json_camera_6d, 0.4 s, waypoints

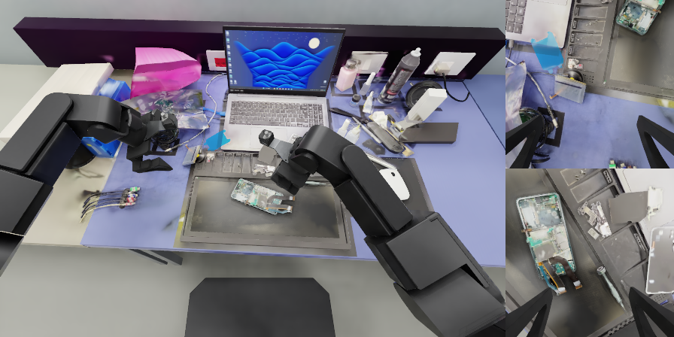R 91 9 572, -15 28 95, 55 -77 31, 79. L -218 -47 579, 41 30 86, 12 92 -38, 99. Base. Camera 616, 0 -50 -86
{"right": {"position": [0.091, 0.009, 0.572], "rotation": [-0.823, -0.567, 0.037, 0.548, -0.775, 0.315], "gripper": 0.079}, "left": {"position": [-0.218, -0.047, 0.579], "rotation": [0.902, -0.260, -0.344, 0.120, 0.917, -0.379], "gripper": 0.099}, "base": [0.000, 0.000, 0.000]}

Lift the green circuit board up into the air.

{"right": {"position": [0.042, 0.029, 0.565], "rotation": [-0.966, -0.239, 0.101, 0.259, -0.856, 0.447], "gripper": 0.079}, "left": {"position": [-0.206, -0.039, 0.571], "rotation": [0.831, 0.092, -0.549, -0.296, 0.908, -0.296], "gripper": 0.094}, "base": [0.000, 0.000, 0.000]}
